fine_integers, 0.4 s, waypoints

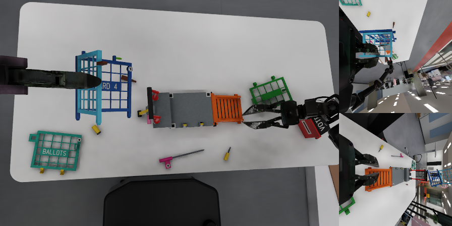R 406 -218 59, -4 85 -53, 100 5 0, 22. L 433 254 376, 11 -85 -52, -20 -53 83, 8. Camera 300 194 843, 15 -18 -97, -3 -98 18
40613,-21770,5908,-15670,-16405,-8655,2191,43299,25362,37619,21178,-1455,2319,804

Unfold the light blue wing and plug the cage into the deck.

40626,-21271,7908,-15706,-16456,-8594,2220,41142,19417,38619,19877,-1360,3477,0
